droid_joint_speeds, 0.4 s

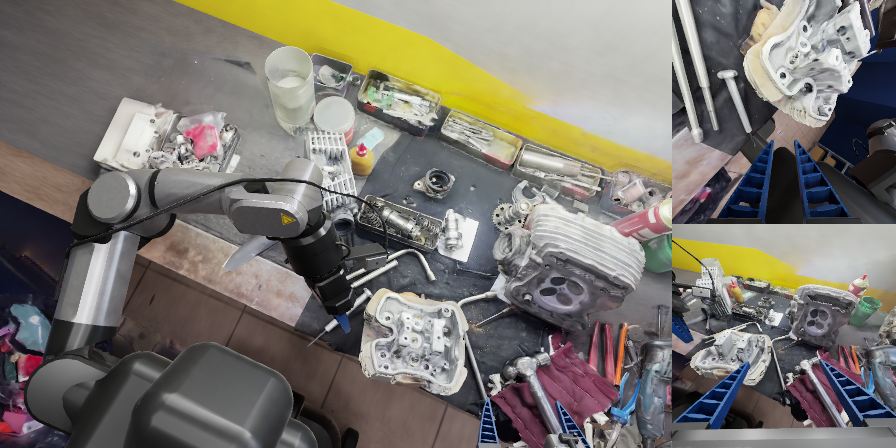R joints 51 -57 -95 -124 54 -76 66, 241 -417 213, 77 28 -58, 36 -93 3, 101. L joints -97 38 -60 -88 -53 -78 -129, 255 -110 110, -40 -49 -78, -40 -67 63, 27. Camera 182 -132 1004, 26 11 -96, 41 -91 0

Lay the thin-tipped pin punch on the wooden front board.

[0.00, 0.00, 0.00, 0.00, 0.00, 0.00, 0.00, 0.00, -0.53, -0.12, -0.53, 0.09, -0.03, -0.02, -0.27, 0.74]
